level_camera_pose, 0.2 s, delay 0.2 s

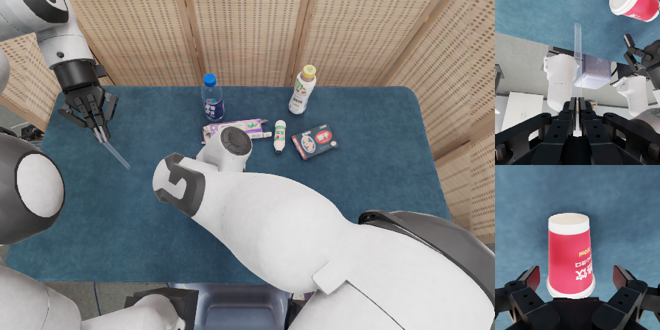R -150 777 260, -41 91 4, -16 -3 -99, 85. L -329 548 296, 28 58 -77, 93 2 36, 3. Camera 864, 1 93 37, 100 -1 0
R463694315459591504484497401085 L418637324528558423593502536003

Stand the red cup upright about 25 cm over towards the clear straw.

R460701318484599503484500401085 L412639324534559426591500542000
